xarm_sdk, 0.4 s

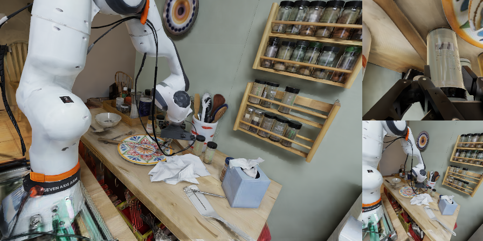R 540 108 74, 42 52 -75, -78 63 -1, 46. Camera -87 -508 507, 70 61 -38, 70 -69 18
arm.set_servo_cartesian([539.8, 107.8, 74.2, -179.5, 41.8, -128.7])
arm.set_gripper_position(441)

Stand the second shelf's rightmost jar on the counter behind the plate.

arm.set_servo_cartesian([535.5, 107.0, 69.7, -180.4, 41.3, -129.3])
arm.set_gripper_position(593)
